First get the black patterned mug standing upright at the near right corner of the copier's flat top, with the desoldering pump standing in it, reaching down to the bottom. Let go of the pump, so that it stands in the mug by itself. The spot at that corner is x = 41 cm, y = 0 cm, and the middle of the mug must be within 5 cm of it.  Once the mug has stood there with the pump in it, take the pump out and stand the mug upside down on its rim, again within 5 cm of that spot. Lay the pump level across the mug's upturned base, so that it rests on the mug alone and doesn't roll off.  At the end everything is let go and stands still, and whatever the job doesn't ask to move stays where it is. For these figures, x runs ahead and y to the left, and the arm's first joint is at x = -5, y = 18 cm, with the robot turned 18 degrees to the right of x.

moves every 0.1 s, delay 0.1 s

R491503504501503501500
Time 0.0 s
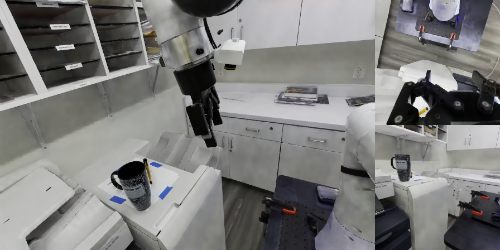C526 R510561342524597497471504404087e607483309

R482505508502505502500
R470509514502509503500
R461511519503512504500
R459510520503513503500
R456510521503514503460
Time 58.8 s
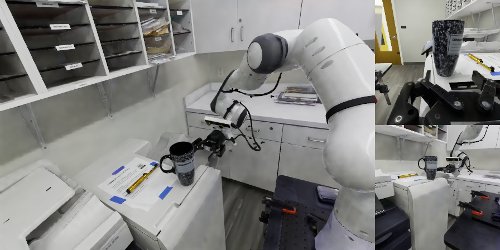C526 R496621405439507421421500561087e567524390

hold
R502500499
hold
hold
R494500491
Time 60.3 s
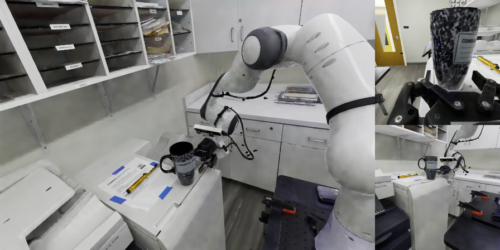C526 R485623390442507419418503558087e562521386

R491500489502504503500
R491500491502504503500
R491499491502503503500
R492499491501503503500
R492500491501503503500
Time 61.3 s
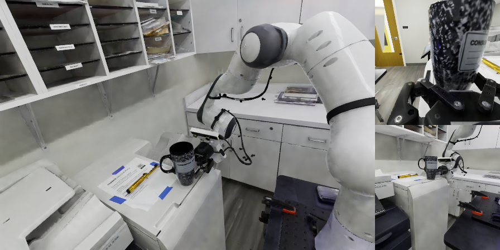C526 R481623384442507419419503558087e560519384

R496499498501503503500
R496499498501503503500
R497499498501503503500
R497499499501503503500
R498500499501503502500
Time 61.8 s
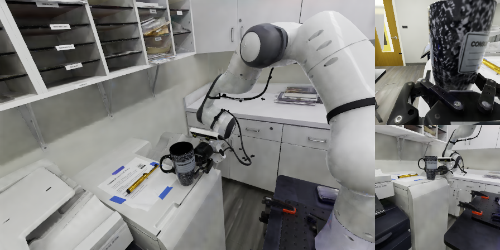C526 R480623384442507419419502559087e560519384

R499500499501502501460
R500500499501501500460
R500500500501500500460
R501500500500500500460
R501500500500500500460
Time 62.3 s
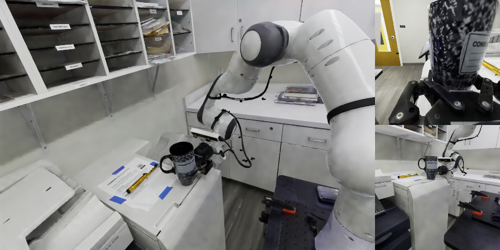C526 R480623383440507421420500560079e560518384

R501500500500500500460
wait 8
R501492500
R501484500499500501490
R500469500498500502490
R499453500497500503490
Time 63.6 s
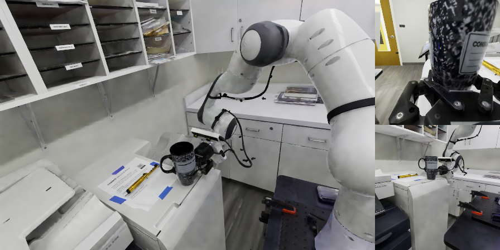C526 R480623383439507421421500561079e560517383

R498440500495500503490
R498433500494500503490
R499438500494500502490
R500445500494500501490
R500461500507500516490
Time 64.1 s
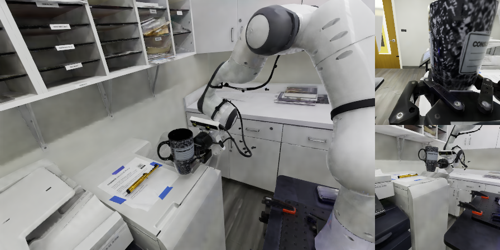C526 R480607383440504420420498560079e562510378

R500473500519500531490
R500482499531500547490
R499486499538499556490
R498488499542499561490
R497489500543499561490
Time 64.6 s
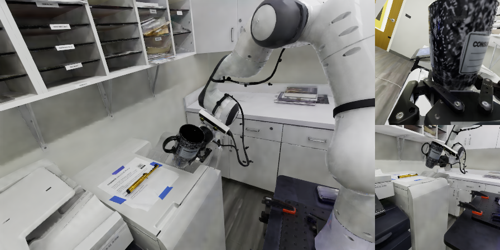C526 R480602383440503420432446549079e564507376

R497490501532499546490
R497492502533499547490
R497492502537499551490
R497493502543499558490
R498494501544498559490
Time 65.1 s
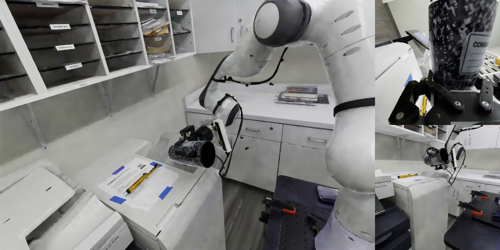C526 R480600383439502421486401509079e566506377

R499495501533498545490
R499496501533498546490
R499496502537498551490
R499496502543498558490
R499496503546498561490
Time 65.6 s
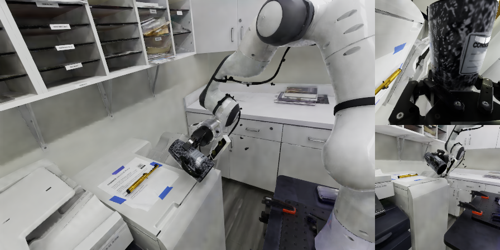C526 R480600383438502421547420462079e568507377

R498495503545498560490
R498494503544498559490
R498497503527499544490
R498501503511499529490
R498504503501498517490
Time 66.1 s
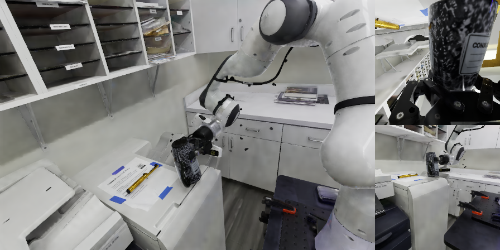C526 R480601382438501422578490438079e570508379

R498505504498498511490
R497501506498498508490
R497498507499498507490
R498496507499497506490e512515514
R498495507499497505490e513514513
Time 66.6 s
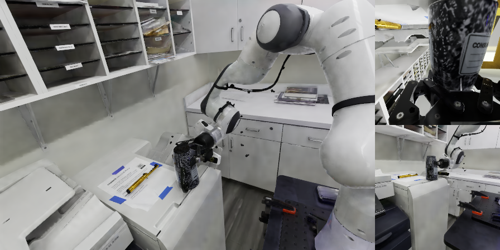C526 R480605382437496422578497437079e570512383

R498497507499498505490
R497497508499498504490
R496497507500498503490
R496497507500498503490
R496497507500498503490
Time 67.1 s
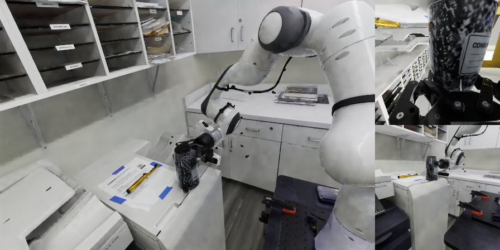C526 R481605382438494422579498438079e572514384

R496497507500499503490
R496497507500499503490
R496497507
R497497505
R499497503
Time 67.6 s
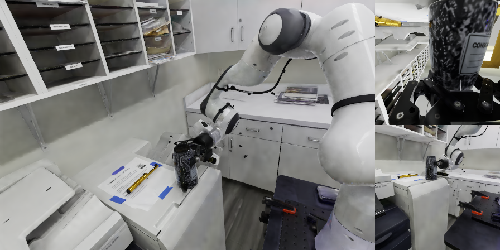C526 R480605383439494421579500439079e572515386

R500497500
R501497499
R501497498
R501497498
R501497498
R501498499
R501498499
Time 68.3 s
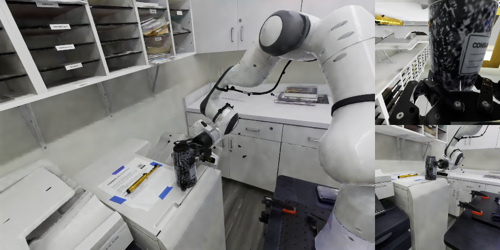C526 R480605384439493421579500439079e573516387

R501498499
R501498499
R501498499
hold
hold
R501499500501500500514
